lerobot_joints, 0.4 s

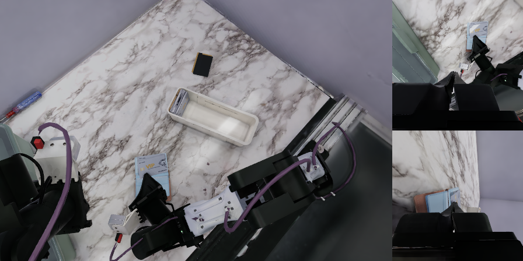R joints 67 128 71 12 61 -32, 315 43 29, 93 -2 -36, 33 -30 89, 0. L joints -25 98 108 -76 6 14, 320 152 243, 32 -26 -91, -64 -77 -1, 0. Camera 149 3 752, 21 -22 -95, -72 -69 0
{"right_j1.pos": 67.3, "right_j2.pos": 128.2, "right_j3.pos": 70.9, "right_j4.pos": 12.4, "right_j5.pos": 61.1, "right_j6.pos": -32.4, "right_grip.pos": 0, "left_j1.pos": -24.7, "left_j2.pos": 97.6, "left_j3.pos": 108.2, "left_j4.pos": -75.8, "left_j5.pos": 6.4, "left_j6.pos": 13.9, "left_grip.pos": 0}

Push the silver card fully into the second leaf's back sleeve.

{"right_j1.pos": 66.4, "right_j2.pos": 127.9, "right_j3.pos": 69.4, "right_j4.pos": 14.1, "right_j5.pos": 58.8, "right_j6.pos": -34.4, "right_grip.pos": 0, "left_j1.pos": -24.7, "left_j2.pos": 97.6, "left_j3.pos": 108.2, "left_j4.pos": -75.8, "left_j5.pos": 6.4, "left_j6.pos": 13.9, "left_grip.pos": 0}
